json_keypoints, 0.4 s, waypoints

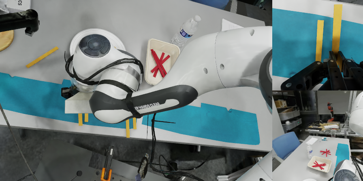R 350 266 49, -4 -2 -100, -39 92 -1, 11. Camera 53 246 865, 45 -17 -88, 27 -91 31
{"arm": {"points": [355.1, 269.4, 168.6, 355.9, 252.0, 48.8, 343.6, 280.8, 48.7]}}

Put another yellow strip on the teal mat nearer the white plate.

{"arm": {"points": [349.2, 264.2, 157.1, 352.0, 254.8, 37.1, 345.3, 273.7, 37.2]}}
